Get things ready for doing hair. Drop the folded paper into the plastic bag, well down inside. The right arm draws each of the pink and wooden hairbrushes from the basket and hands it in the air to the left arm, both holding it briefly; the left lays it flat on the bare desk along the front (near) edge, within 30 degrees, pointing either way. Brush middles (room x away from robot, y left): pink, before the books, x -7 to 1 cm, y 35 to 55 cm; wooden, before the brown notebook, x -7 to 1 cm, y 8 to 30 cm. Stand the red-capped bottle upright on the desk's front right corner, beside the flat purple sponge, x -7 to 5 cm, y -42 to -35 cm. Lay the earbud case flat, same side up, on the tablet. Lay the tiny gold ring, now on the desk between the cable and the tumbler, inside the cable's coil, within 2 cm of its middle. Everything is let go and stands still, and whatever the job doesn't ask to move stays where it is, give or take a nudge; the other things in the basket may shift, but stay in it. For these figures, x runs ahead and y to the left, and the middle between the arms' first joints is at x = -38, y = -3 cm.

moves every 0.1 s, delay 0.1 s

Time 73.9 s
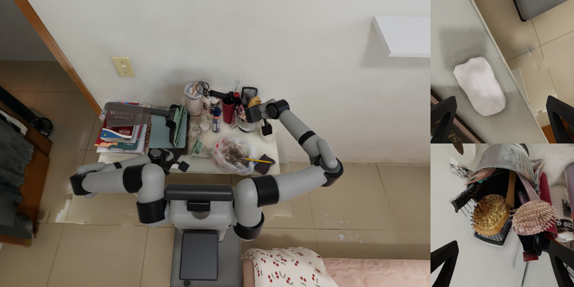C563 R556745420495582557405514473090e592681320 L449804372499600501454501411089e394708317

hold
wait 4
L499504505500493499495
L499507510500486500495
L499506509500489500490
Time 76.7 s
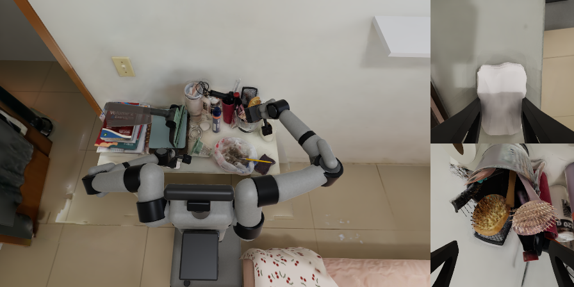C563 R556745420495582557405514473090e592681320 L449812378500600501487501401036e398720321

L501500499500500500490
L501500500500500500495
L501500500500500500495
L501494500500500500495
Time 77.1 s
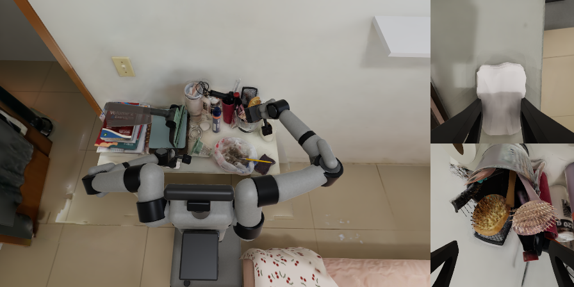C563 R556745420495582557405514473090e592681320 L449812378500600501487501401035e397719321

L500488499500500500505
L500484499
L499483499
L499488498
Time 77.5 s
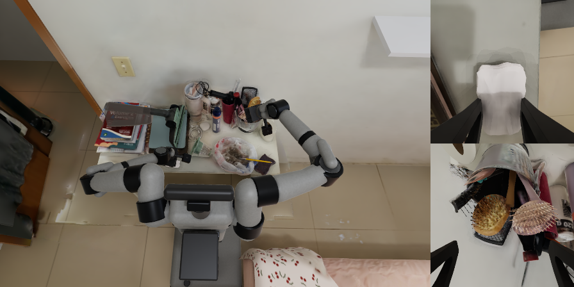C563 R556745420495582557405514473090e592681320 L449808378500600502487502401035e397717321

L500489497
L501487497
L502484497e499485502
L502484498e499484502
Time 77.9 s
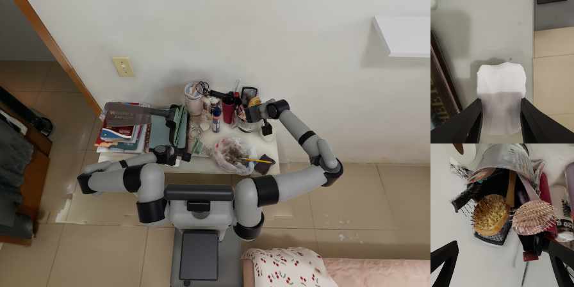C563 R556745420495582557405514473090e592681320 L450804378500600501487501401035e396714320

L502483500
L502483501
L501485498
L501489497
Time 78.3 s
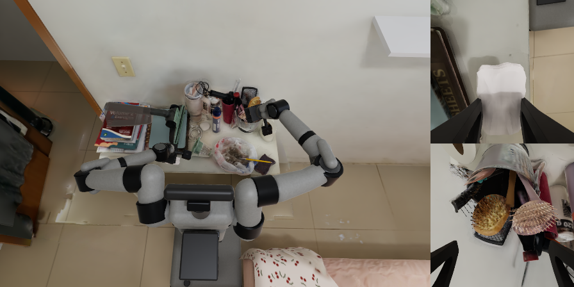C563 R556745420495582557405514473090e592681320 L451797378500600502487502401035e396709321

L502488498
L504487497e501485503
L504485497e502483503
L504483502
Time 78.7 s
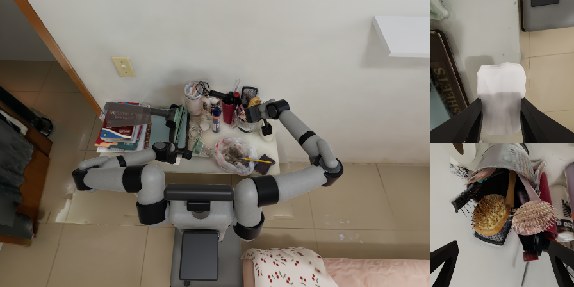C563 R556745420495582557405514473090e592681320 L452793375500600499486499401035e395705321

L504482505
L506484500
L504485499
L502488499e502486502
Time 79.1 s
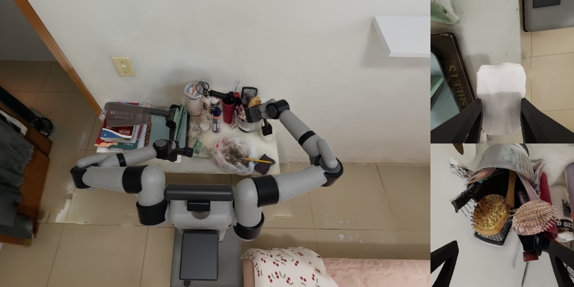C563 R556745420495582557405514473090e592681320 L454787376500600501486501401035e396702322

L501493499e502488502
L499497501
L500499502
L500499502
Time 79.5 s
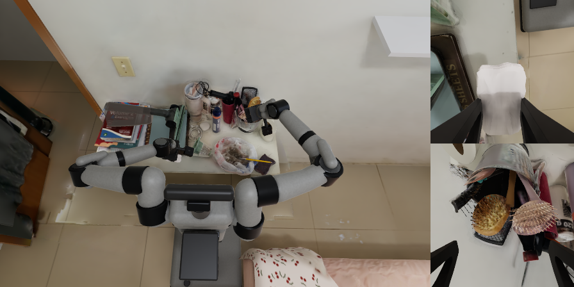C563 R556745420495582557405514473090e592681320 L454785375500600500486500401035e396699322

L500499502
L500499502
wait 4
L503500502e501501502
L513501507501501498500e505505508
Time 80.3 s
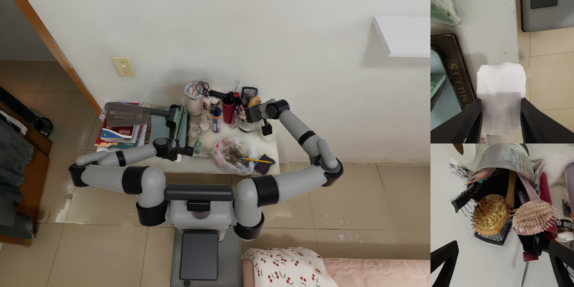C563 R556745420495582557405514473090e592681320 L454784376500600501487501401035e397699323

L527501512503502497500e510509517
L540500516504503496500e516512525
L553498518504504495500e523514532
L562496520505504495500e530514537
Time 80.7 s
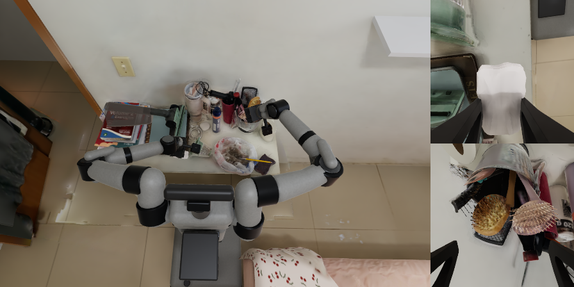C563 R556745420495582557405514473090e592681320 L463785380503600504486504401035e400702328

L569494517505505495500e537512539
L573491514505507496500e543508538
L574488510506508497500e547504536
L573487505507508498500e550501532
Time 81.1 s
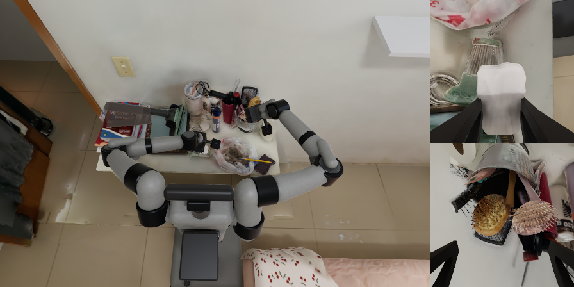C563 R556745420495582557405514473090e592681320 L492782388510599511480513403035e417706344

L568487500506507499500e550498527
L560487496506507499500e546496521
L549487495506506500500e539495515
L536491494504504501500e531496510
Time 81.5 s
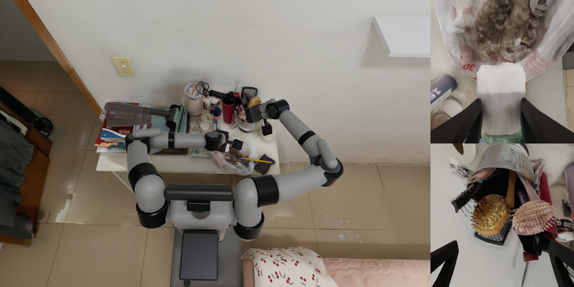C563 R556745420495582557405514473090e592681320 L517777388513597519472522407035e435706354

L522495496502503500500e519497505
L509499497e507499502
hold
L499502500
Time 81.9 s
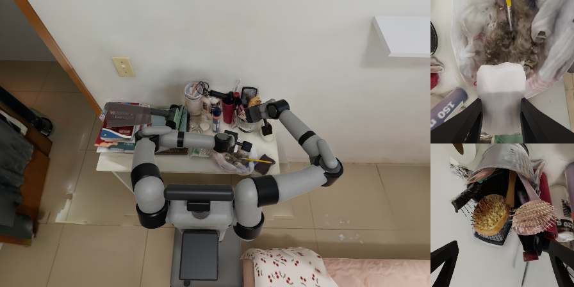C563 R556745420495582557405514473090e592681320 L525775387514597521469525408035e443705356

L499501500
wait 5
L500506501
L501512503
L502515505
L504515504
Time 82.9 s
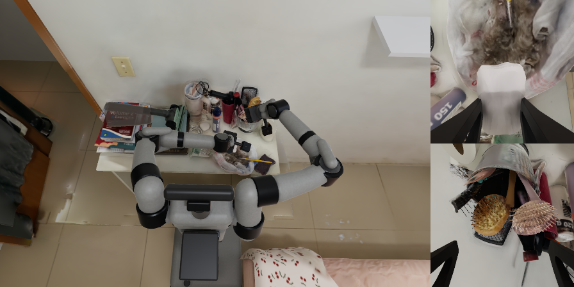C563 R556745420495582557405514473090e592681320 L524778388513597521469524408035e443705356

L504508502
L504509503
L505511505
L504515505
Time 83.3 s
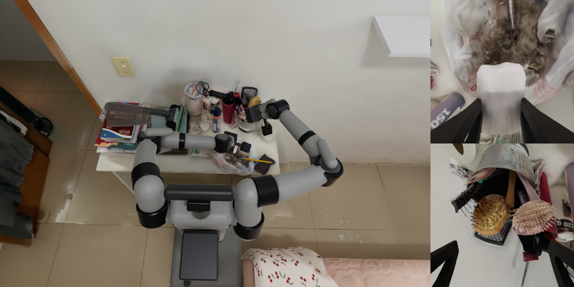C563 R556745420495582557405514473090e592681320 L525782389513597521469524408035e444708356

L504515504
L504512503
L504512503
L504513504
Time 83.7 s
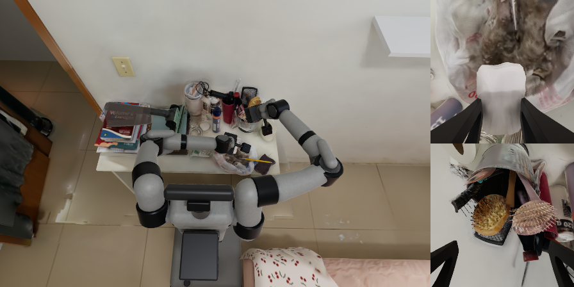C563 R556745420495582557405514473090e592681320 L526787391513597521469524408035e445711356

L504515505
L504512503
L505511503
L505513504
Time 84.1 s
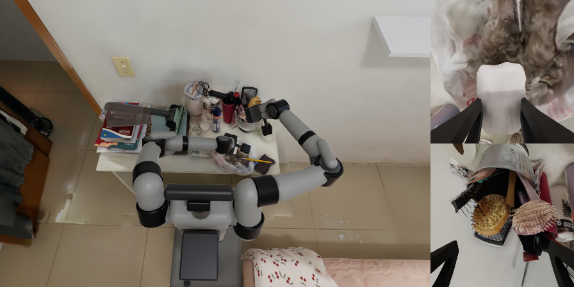C563 R556745420495582557405514473090e592681320 L526792393513597521469524408035e447714356

L503510503
L503508502
L504507503
L503505502
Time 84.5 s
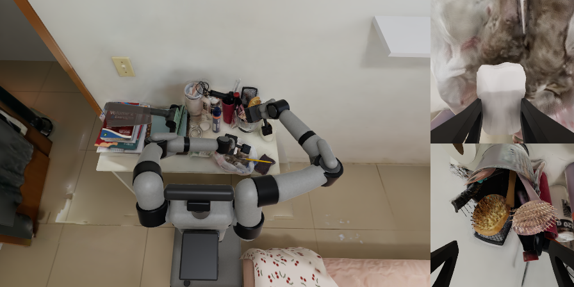C563 R556745420495582557405514473090e592681320 L527796394513597521469524408035e448716356

L503502500
L503501500501500500518
L502501500501500500518
L501501499500500500512
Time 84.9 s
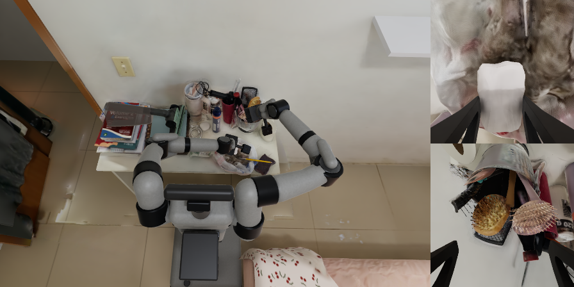C563 R556745420495582557405514473090e592681320 L528797394513597521469524408045e449717355

L500500500
hold
hold
hold
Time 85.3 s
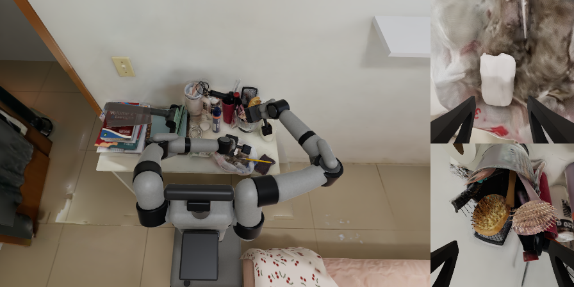C563 R556745420495582557405514473090e592681320 L528797394513597521469524408051e449717355

L499494500
L498488499
L498484497
L497483498
L497490498
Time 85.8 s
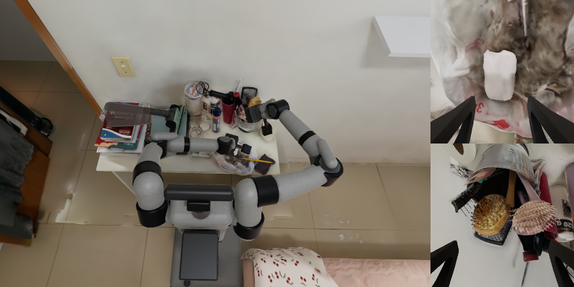C563 R556745420495582557405514473090e592681320 L528794394513597523468526409051e448716356

L495490500498498499514
L494487499498496498514
L493484500498495497508
L493484499498496497500
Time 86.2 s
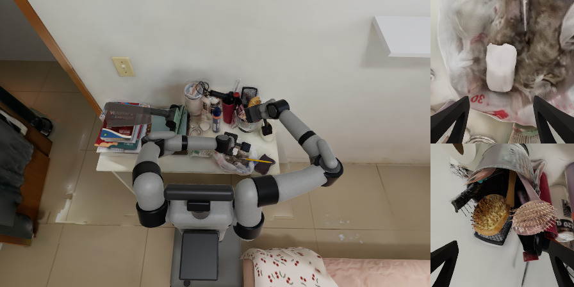C563 R556745420495582557405514473090e592681320 L526790393514597522471525408063e446714356

L492485500498496497500
L494490501498497498500
L492492502498494495500
L489492502496491493500
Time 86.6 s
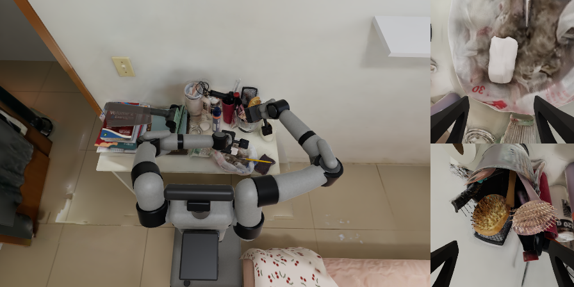C563 R556745420495582557405514473090e592681320 L524785393517596521478524406064e441713355

L488494503496490493500
L487498502496490493500
L488497501496489491500
L489498501497491493500
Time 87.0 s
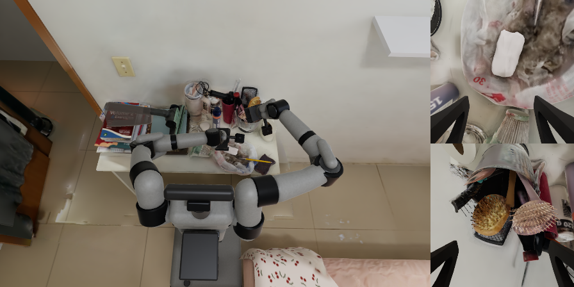C563 R556745420495582557405514473090e592681320 L520782395525595519493522403064e435717353

L489500501496492494500
L491498501496491492500
L490497504497491493500
L490500500496492494500
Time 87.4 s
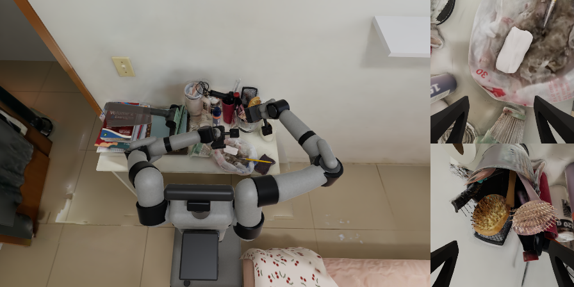C563 R556745420495582557405514473090e592681320 L516781397532593520507518402064e430723350

L492499500496492494500
L492497502497492494500
L493499500497494495500
L494500499497495495500e492504494
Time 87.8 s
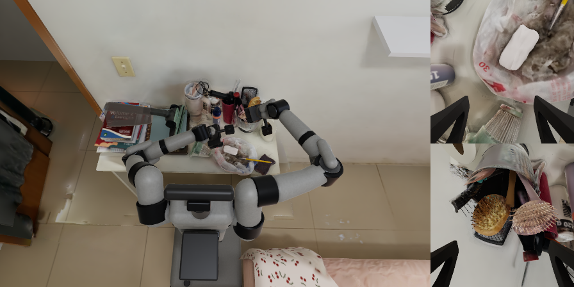C563 R556745420495582557405514473090e592681320 L512780398537591519519513403064e426728346

L494499500498495495500e492503495
L494497503499495495500
L496497502499496496500
L497498500498496496500
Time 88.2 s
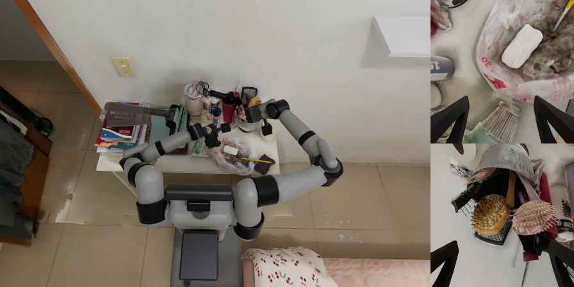C563 R556745420495582557405514473090e592681320 L510780399540589520526510404064e424730344

L497497500498496496500
L497498500499497498500
L497499499499498498500
L497498500498497496500
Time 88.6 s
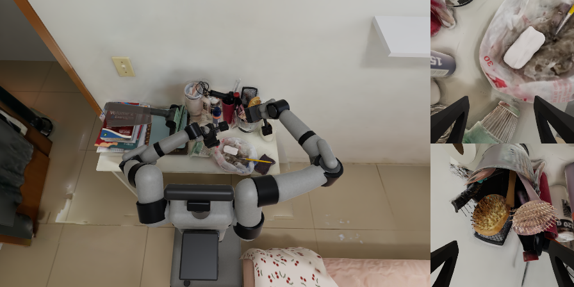C563 R556745420495582557405514473090e592681320 L509780399543588521532507405064e423733343

L495497502498496496500
L495498501498496496500e495501496
L496498500498496496500e495501497
L495497502499495497500
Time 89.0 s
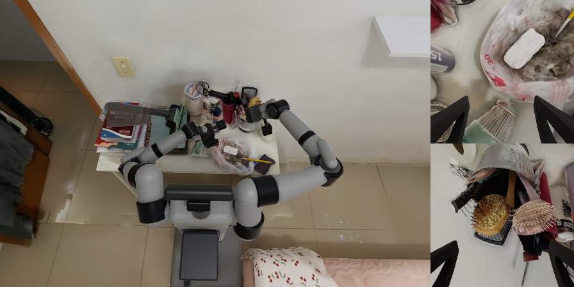C563 R556745420495582557405514473090e592681320 L507779400546586521537503407064e421735341

L496497502499496497500
L500498498
L500499499
L500498499
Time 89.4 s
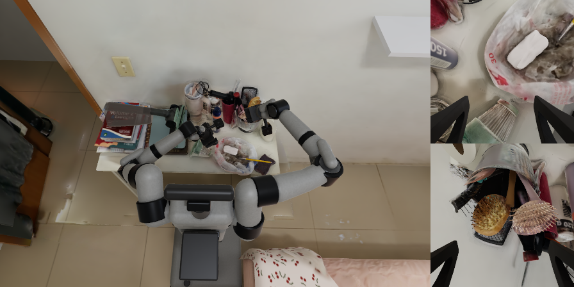C563 R556745420495582557405514473090e592681320 L506779401548585522541501409064e421736340

L500498500
hold
L500498500
hold
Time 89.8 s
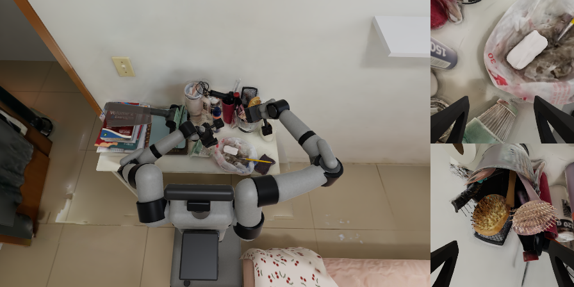C563 R556745420495582557405514473090e592681320 L506779400548585522541500409064e421736340

hold
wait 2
L501502504501499499500e500500500
L501507514503497497500e500499501
L500513527506493495500e500497502
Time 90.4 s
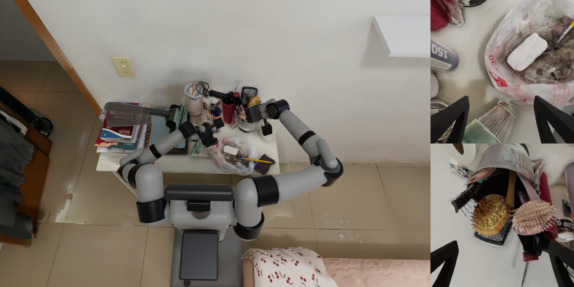C563 R556745420495582557405514473090e592681320 L507778402550584524542501409064e421736340

L493519538507488495500e501496503
L487520543508484494500e501495504
L480518546509480494500e502494504
L475515542508479495500e502494504
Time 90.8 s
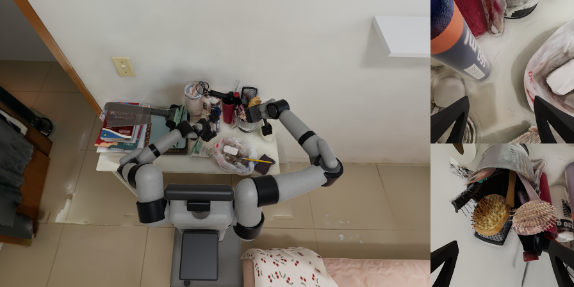C563 R556745420495582557405514473090e592681320 L503785418550575542559506420064e421735340

L474512533506482496500e501496503
L483506521504489498500e501497502
L495502507502496499500e501498502
L502500501
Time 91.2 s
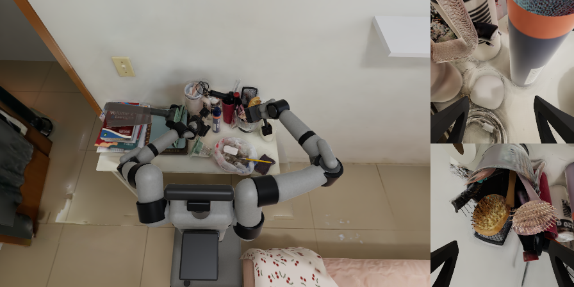C563 R556745420495582557405514473090e592681320 L494790430543569558576507435064e421734341

L503500500
hold
hold
hold
hold
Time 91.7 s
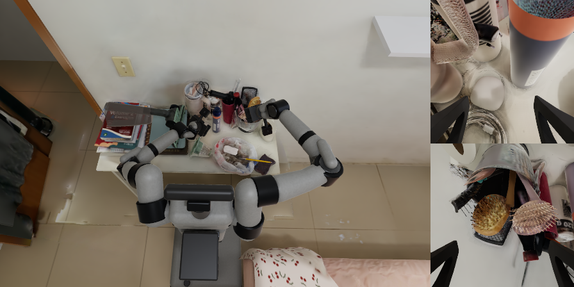C563 R556745420495582557405514473090e592681320 L494789430543569559576507435064e421733341

hold
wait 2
L500505503
L499510506500501500500
L499513507500502501500
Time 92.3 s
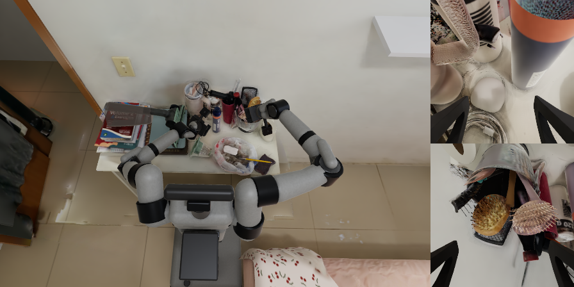C563 R556745420495582557405514473090e592681320 L494791431543568559576508436064e422734342

L501512507
L502509505499502500500
L502508506
L500509508500502499500e507507500
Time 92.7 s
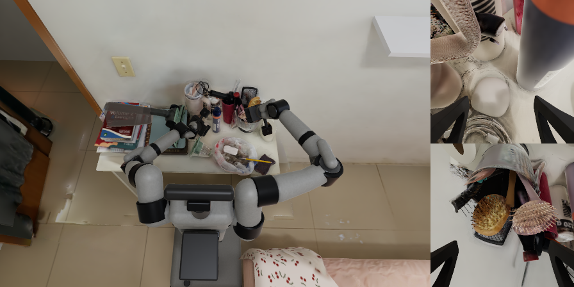C563 R556745420495582557405514473090e592681320 L494796434543569558575508434064e424735343

L500511508e508508500
L500513507500502499500
L500516505
L501510503
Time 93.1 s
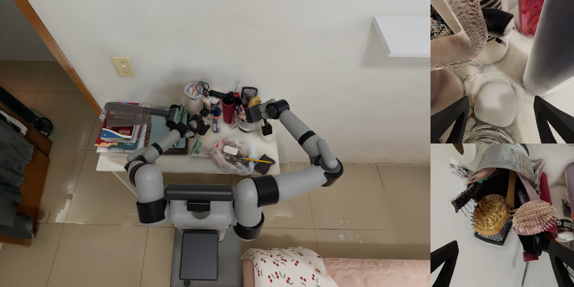C563 R556745420495582557405514473090e592681320 L494799437545569557573508432064e427736343

L501509503
L500511504
L498516503
L500516502
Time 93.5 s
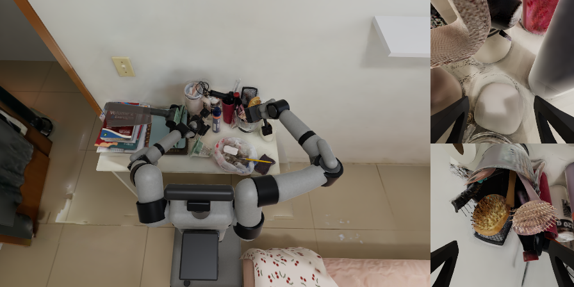C563 R556745420495582557405514473090e592681320 L494804439545569557573509432064e430737344

L500515502
L500514502
L499512500
L500511499
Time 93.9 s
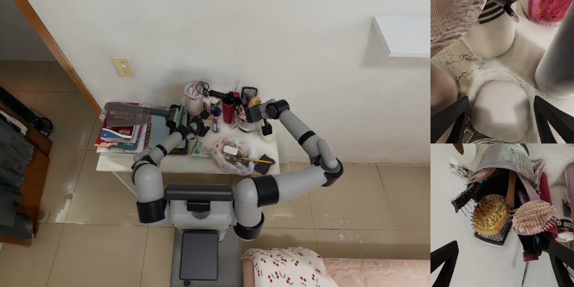C563 R556745420495582557405514473090e592681320 L493809440545569557573508432064e433739345

L500509500
L500506500
L500505499
L499504498499501500494
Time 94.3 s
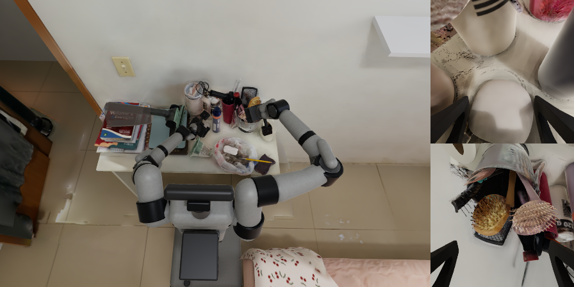C563 R556745420495582557405514473090e592681320 L494811441545568557573508432064e434740345

L499504497499501500494
L498504498499500500488
L498503498499500500488
L498504498499500500488
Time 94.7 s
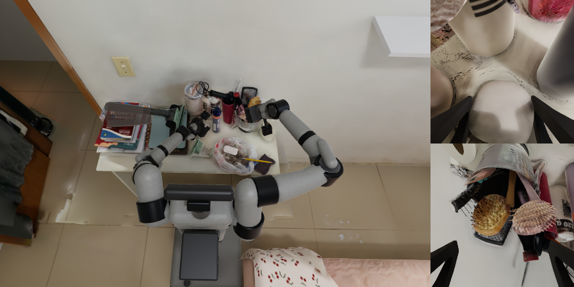C563 R556745420495582557405514473090e592681320 L494811441546568557572508431057e435740345

L499503498500500500494
L499503498500500500494
L499497498499500500494
L499490497499500500504
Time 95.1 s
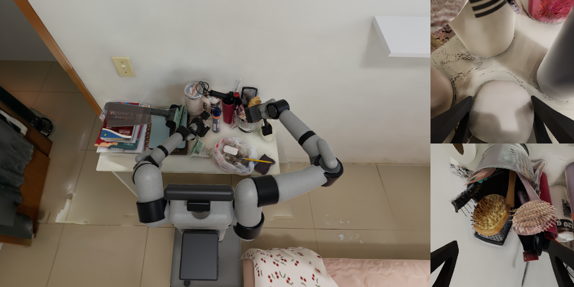C563 R556745420495582557405514473090e592681320 L494811441546568557572508431057e434740345

L498486498
L502482500
L502484503
L501482503
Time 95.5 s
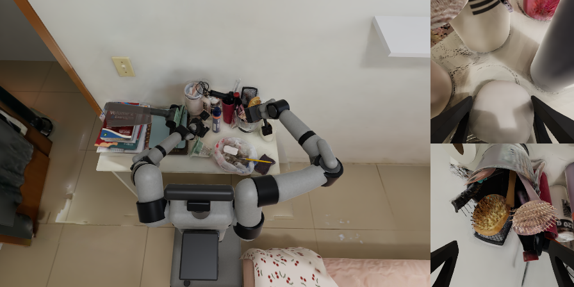C563 R556745420495582557405514473090e592681320 L493809438547570555572506431057e431739344

L499482500
L500480499
L499479500
L499479499
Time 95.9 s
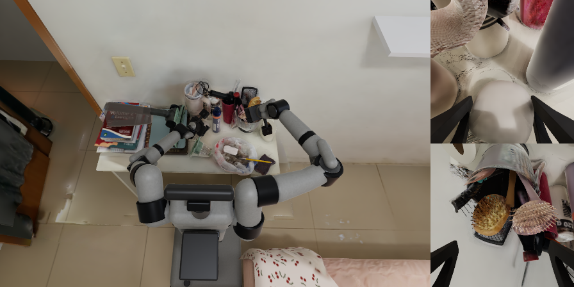C563 R556745420495582557405514473090e592681320 L493804437547569555572506431057e429737344

L499479499
L499480498
L500485500
L500485499
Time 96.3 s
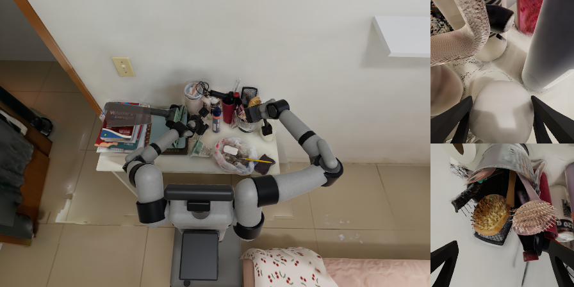C563 R556745420495582557405514473090e592681320 L493798436547569555572506431057e425735343

L500484496
L500480496
L499480497
L499481497
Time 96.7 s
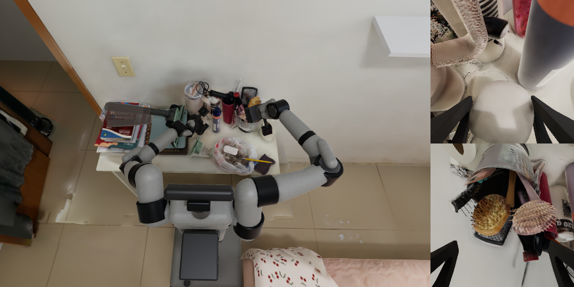C563 R556745420495582557405514473090e592681320 L493793434547569555572506431057e422734342

L499482496
L499482495
L499485497
L500486496
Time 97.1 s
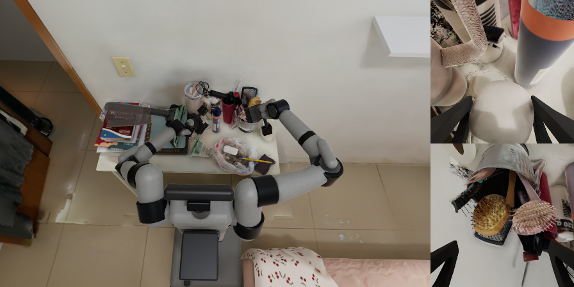C563 R556745420495582557405514473090e592681320 L492788432547569555572506431057e419732341

L501485493
L501484491
L500484491e494501494
L500485492e494503494
